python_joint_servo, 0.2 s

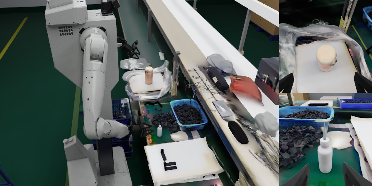R joints 15 -45 54 94 -26 35 -47, 331 -219 83, 98 3 -18, 3 -100 -1, 50. L joints -38 31 31 -118 21 33 35, 397 465 315, 76 -27 -60, -34 -94 -1, 89. Torso joints -100. Base. Head -5 64. Camera -68 -1538 1329, 19 80 -56, 97 -23 0
right.servo_j([0.258, -0.792, 0.945, 1.636, -0.450, 0.618, -0.812])
right.gripper.move(0.050)
left.servo_j([-0.665, 0.538, 0.548, -2.060, 0.360, 0.579, 0.619])
left.gripper.move(0.089)
torso.move(-0.100)
base.move(0.000, 0.000, 0.000)
head.move(-0.091, 1.123)

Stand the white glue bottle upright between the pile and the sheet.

right.servo_j([0.312, -0.868, 0.900, 1.756, -0.520, 0.515, -0.788])
right.gripper.move(0.052)
left.gripper.move(0.090)
